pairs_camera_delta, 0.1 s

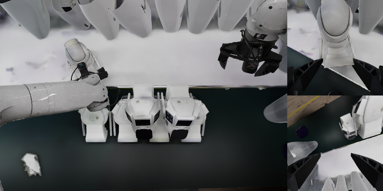R 301 -85 634, 11 43 90, -93 -27 24, 90. L -232 -83 869, -29 -29 91, 89 -42 16, 89. Camera 851, 0 -34 -94

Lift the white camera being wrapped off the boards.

R: position x=+0 y=+0 z=+0 grip=-1 | L: position x=-11 y=+2 z=-2 rotation rx=+0.0 ry=+2.7 rz=+7.5
